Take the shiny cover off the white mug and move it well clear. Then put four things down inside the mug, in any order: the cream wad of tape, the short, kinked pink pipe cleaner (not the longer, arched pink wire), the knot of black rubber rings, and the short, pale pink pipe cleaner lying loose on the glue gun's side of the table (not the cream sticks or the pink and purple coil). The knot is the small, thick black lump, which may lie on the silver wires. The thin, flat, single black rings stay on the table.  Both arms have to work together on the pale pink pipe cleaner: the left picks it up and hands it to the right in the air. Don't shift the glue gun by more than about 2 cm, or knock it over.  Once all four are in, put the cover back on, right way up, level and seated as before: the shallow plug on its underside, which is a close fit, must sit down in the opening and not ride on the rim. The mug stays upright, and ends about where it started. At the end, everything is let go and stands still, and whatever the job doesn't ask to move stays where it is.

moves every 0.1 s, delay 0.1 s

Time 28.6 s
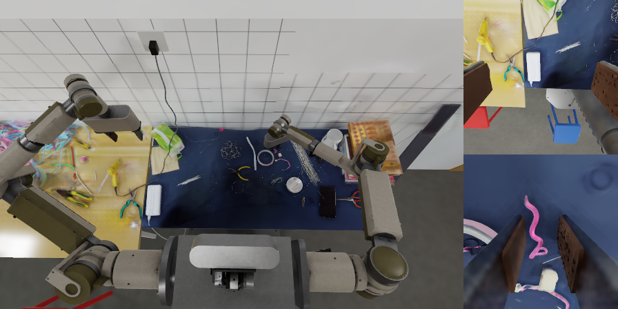C568 R556815383500600501593500538026 L406702345502600501600498504084

R500503500
R500503500
R500502500
R500500500
hold
R500499500
R500498499
hold
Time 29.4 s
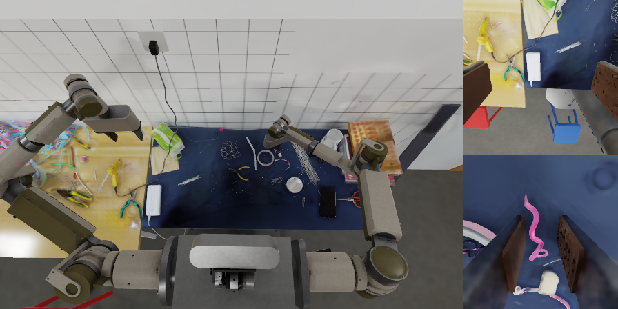C568 R555815383500600501593500538026 L406702345502600501600498504084

hold
hold
hold
R500500501500500500495
R500500500500500500495
R500500500500500500492
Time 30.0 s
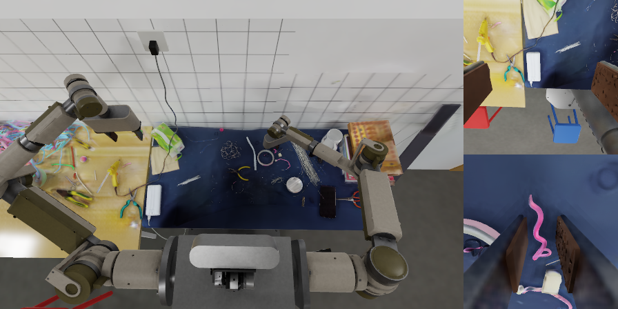C568 R555815383500600501592500538022 L406702345502600501600498504084

R501501500500500500492
R500500500500500500492
R499500500500500500493
R500500500500500500495
R500500500500500500495
